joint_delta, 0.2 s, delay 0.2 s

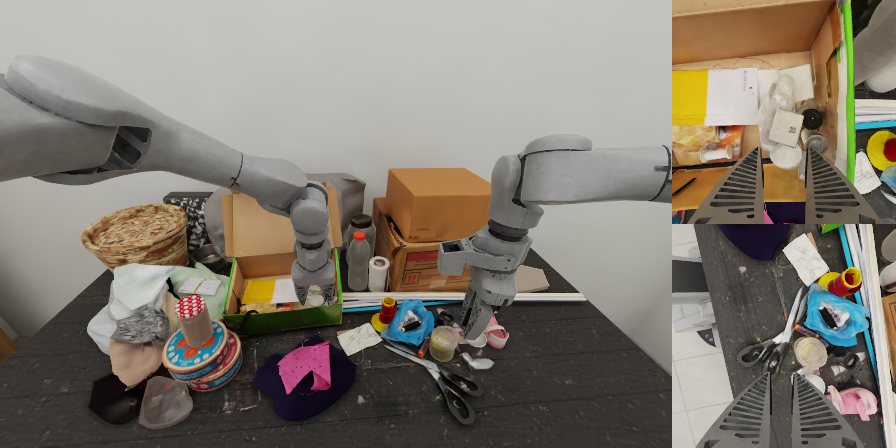R joints 34 -69 -110 -131 25 -70 63, 271 -260 170, 0 0 -100, 98 -18 0, 28. L joints -35 24 129 -90 -167 18 50, 420 79 96, 23 2 -97, 3 -100 -1, 57. Base. Camera -119 26 649, 87 0 -50, 0 -100 1

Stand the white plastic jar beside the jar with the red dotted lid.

R500500500500500500500501 L504497500505501501499493 B500500500
